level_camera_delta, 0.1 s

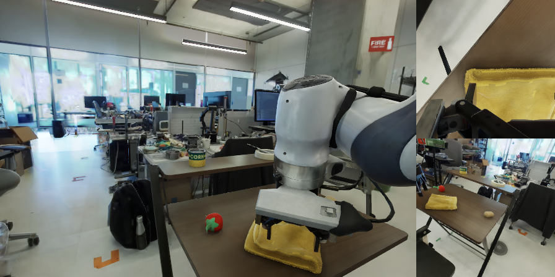R 191 297 395, 12 97 21, -91 2 40, 89. Camera 366, 1 17 98, 100 -3 0

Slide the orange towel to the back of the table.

R500533486487499509500
